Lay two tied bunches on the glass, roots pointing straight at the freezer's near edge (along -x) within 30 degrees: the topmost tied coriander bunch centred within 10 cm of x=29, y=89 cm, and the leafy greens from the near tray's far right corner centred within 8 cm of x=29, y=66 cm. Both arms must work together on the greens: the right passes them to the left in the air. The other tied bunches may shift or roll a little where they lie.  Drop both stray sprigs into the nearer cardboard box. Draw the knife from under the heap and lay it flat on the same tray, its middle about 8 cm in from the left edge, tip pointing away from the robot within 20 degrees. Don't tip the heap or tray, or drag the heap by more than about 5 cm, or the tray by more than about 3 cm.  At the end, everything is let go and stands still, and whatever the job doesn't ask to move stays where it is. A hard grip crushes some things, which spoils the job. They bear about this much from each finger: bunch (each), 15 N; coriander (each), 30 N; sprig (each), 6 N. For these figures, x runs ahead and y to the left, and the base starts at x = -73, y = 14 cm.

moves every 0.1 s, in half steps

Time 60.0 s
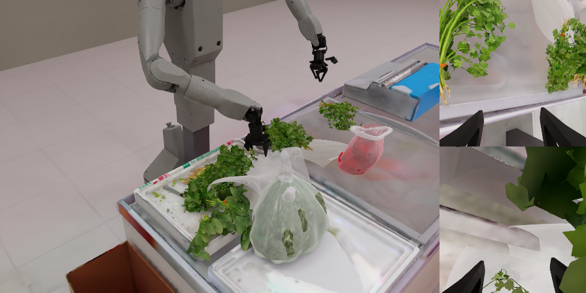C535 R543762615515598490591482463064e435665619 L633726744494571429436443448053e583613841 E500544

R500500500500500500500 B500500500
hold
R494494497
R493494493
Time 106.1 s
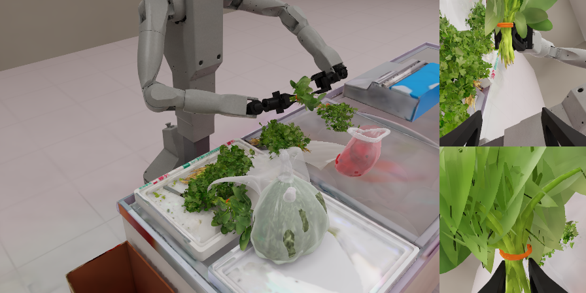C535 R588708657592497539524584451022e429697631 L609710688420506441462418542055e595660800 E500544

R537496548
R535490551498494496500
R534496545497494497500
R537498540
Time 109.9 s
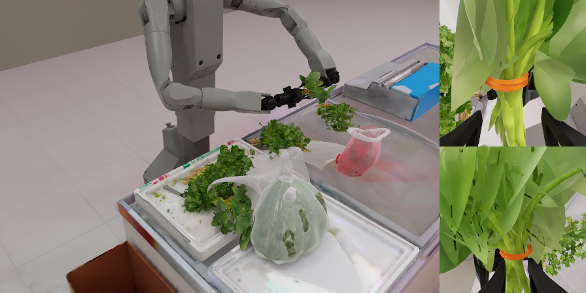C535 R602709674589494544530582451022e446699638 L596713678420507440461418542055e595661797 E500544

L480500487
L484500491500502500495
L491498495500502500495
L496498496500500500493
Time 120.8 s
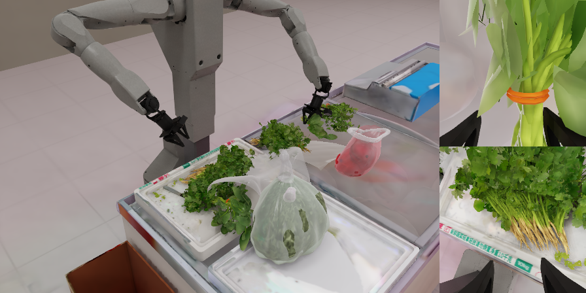C535 R460726587564577495459528413046e345622628 L613766691463581455431444455057e595661797 E500544

R428524433485512516500 L503488506
R425532428482512519500 L505478513
R418540424481514521500 L506474520
R421550427481512521500 L512468531
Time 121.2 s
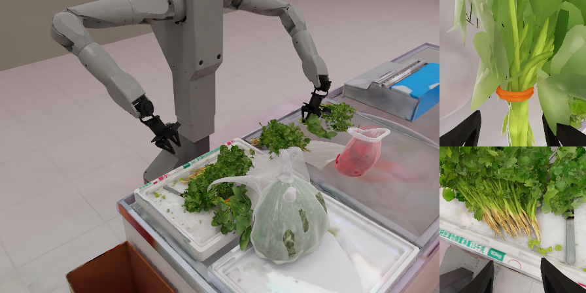C535 R451732580557581488454519413046e344622629 L611764691463581455430444456057e596659799 E500544

R429558429481512521500 L517462538
R440554436484512518500 L517462535
R450560442486510515500 L514454535
R452566440484510515500 L509448541
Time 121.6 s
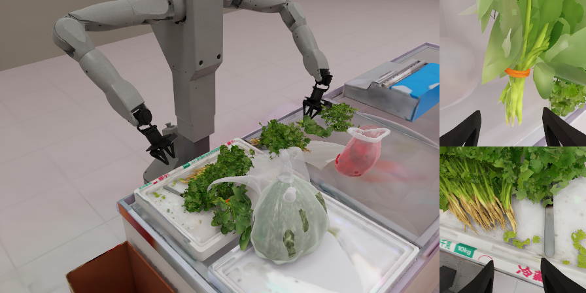C535 R446742574550585481450510414046e346627627 L613757696463581455430444456057e596655805 E500544

R457558441485510513500 L506452538
R460548452489508512500 L509448544
R460538452486508512500 L503440547
R460530452486508512500 L499438543
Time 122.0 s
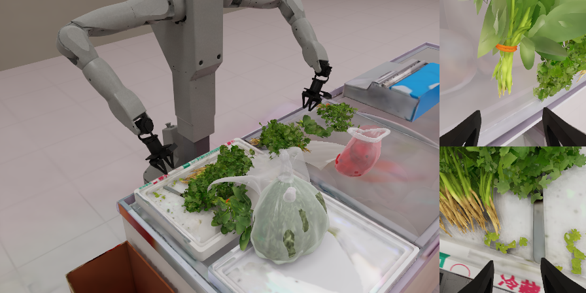C535 R444752571546586477449505414046e349633626 L612747703463581455430444456057e595649813 E500544

R462518459489508509500 L504444539
R463506463492506506500 L503454535
R462498462492506506500 L498460531
R460496460490508507500 L501466528
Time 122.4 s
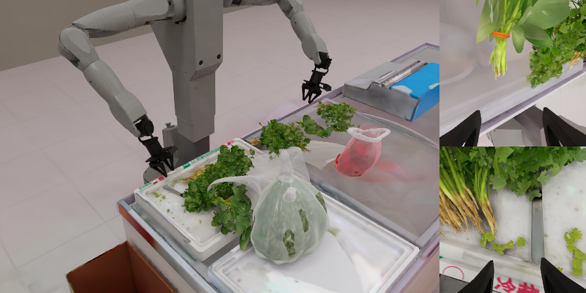C535 R444753570545586477448504415046e349635625 L612739708463581455430444456057e594644820 E500544

R463496463490506507500 L502470524
R465496462490506505500 L502482515
R473498473493504505500 L503484514
R481498482496504504500 L502484513
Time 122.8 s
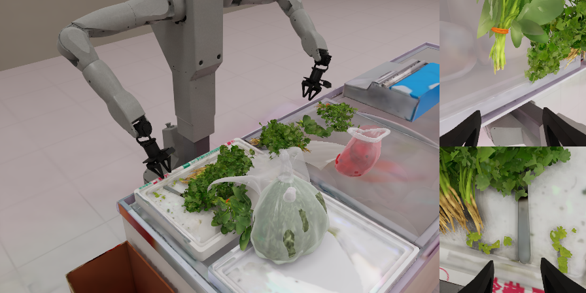C535 R441753567543586473446501416046e349634625 L612736710463581455430444456057e593642823 E500544

R490498493 L501480514
L505482515
L503482517
L502484515
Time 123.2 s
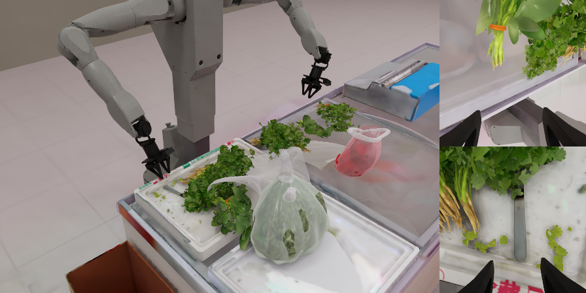C535 R440753566542586473446500416046e349634625 L611734712463581455430444456057e592640824 E500544

L502488513
L503492508
L503494506
L502496504
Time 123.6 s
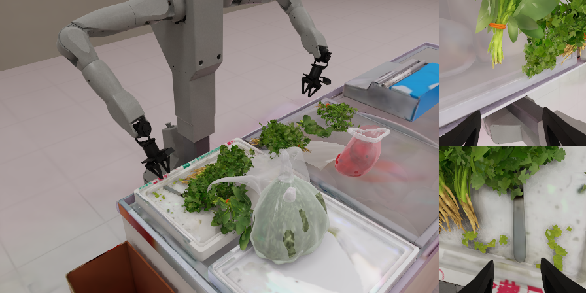C535 R440753566542586473446500416046e349634625 L611733712463581455430444456057e592640825 E500544

L503496506
L502496504
hold
hold
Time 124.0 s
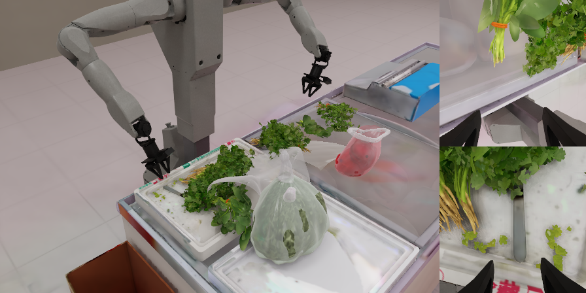C535 R440753566542586472446500416046e349634625 L612733713464582455430444455057e592639826 E500544

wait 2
R508514494
R515528487
R521542481500502500500
R532548486
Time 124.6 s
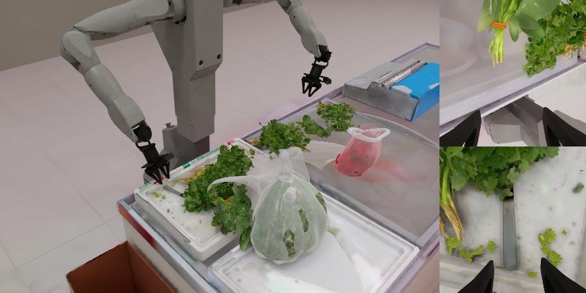C535 R441759562541587471444498417046e351639624 L612733713463581455430444455057e592639826 E500544

R531544490
R526536489
R522530491
R519524491
